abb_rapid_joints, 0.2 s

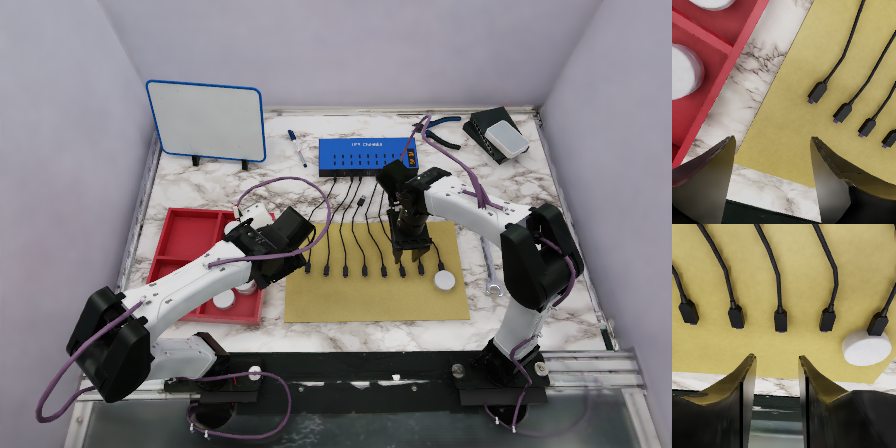R joints 33 103 74 -56 1 28, 251 -120 76, 6 2 -100, 9 -100 -2, 33. L joints -43 72 48 -48 -23 -70, 211 162 104, 48 11 -87, 47 -87 16, 58. Camera -162 41 962, 49 0 -87, -1 -100 0
T_ROB_R: MoveAbsJ [32.9,103.3,73.6,-55.8,1.3,28.5], vmax, fine, tool0;
T_ROB_R: g_MoveTo 32.5;
T_ROB_L: MoveAbsJ [-43.0,72.5,48.4,-47.9,-23.2,-70.2], vmax, fine, tool0;
T_ROB_L: g_MoveTo 57.6;

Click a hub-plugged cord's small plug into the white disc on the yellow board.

T_ROB_R: MoveAbsJ [32.9,103.8,71.8,-54.8,1.7,29.5], vmax, fine, tool0;
T_ROB_R: g_MoveTo 32.6;
T_ROB_L: MoveAbsJ [-20.6,70.4,48.4,-55.0,-10.2,-59.8], vmax, fine, tool0;
T_ROB_L: g_MoveTo 61.4;
